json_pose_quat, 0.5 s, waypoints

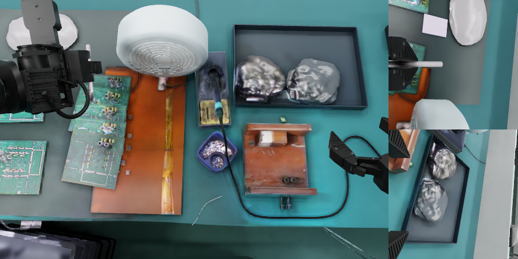R 476 -333 120, 77 23 -60, 28 -96 -1, 108. L 596 229 122, 45 7 -89, 13 -99 -1, 10. Camera 273 -3 753, 28 0 -96, 1 -100 1
{"right": {"position": [0.476, -0.333, 0.120], "rotation": [0.069, -0.885, -0.126, -0.443], "gripper": 0.108}, "left": {"position": [0.596, 0.229, 0.122], "rotation": [0.020, -0.969, -0.065, -0.236], "gripper": 0.010}}

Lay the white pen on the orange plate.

{"left": {"position": [0.562, 0.184, 0.137], "rotation": [0.003, -0.972, 0.002, -0.233], "gripper": 0.000}}
